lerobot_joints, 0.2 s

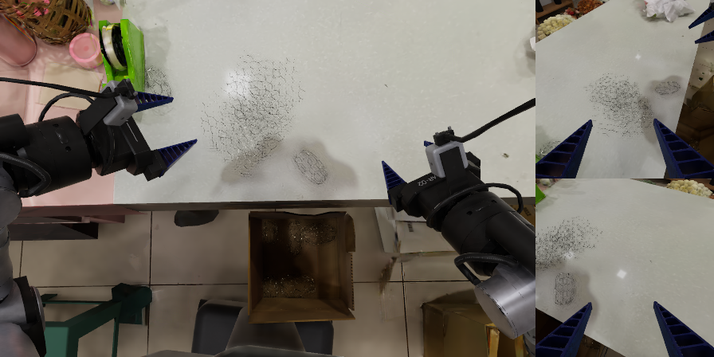R joints -7 -48 -9 -143 -54 77 -83, 388 -207 140, 68 38 -63, 52 -85 5, 77. L joints -14 40 20 -128 81 82 113, 390 166 186, 51 -70 -50, -80 -60 3, 78. Camera 213 12 804, 16 1 -99, 11 -99 1
{"right_j1.pos": -6.6, "right_j2.pos": -47.9, "right_j3.pos": -8.9, "right_j4.pos": -143.4, "right_j5.pos": -53.9, "right_j6.pos": 77.1, "right_j7.pos": -83.4, "right_grip.pos": 75, "left_j1.pos": -13.9, "left_j2.pos": 39.6, "left_j3.pos": 20.2, "left_j4.pos": -127.9, "left_j5.pos": 81.0, "left_j6.pos": 81.9, "left_j7.pos": 113.1, "left_grip.pos": 76}

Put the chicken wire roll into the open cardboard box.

{"right_j1.pos": -11.1, "right_j2.pos": -48.5, "right_j3.pos": -3.3, "right_j4.pos": -143.4, "right_j5.pos": -53.0, "right_j6.pos": 80.8, "right_j7.pos": -81.4, "right_grip.pos": 72, "left_j1.pos": -15.1, "left_j2.pos": 38.2, "left_j3.pos": 17.2, "left_j4.pos": -126.3, "left_j5.pos": 82.9, "left_j6.pos": 81.9, "left_j7.pos": 117.3, "left_grip.pos": 73}
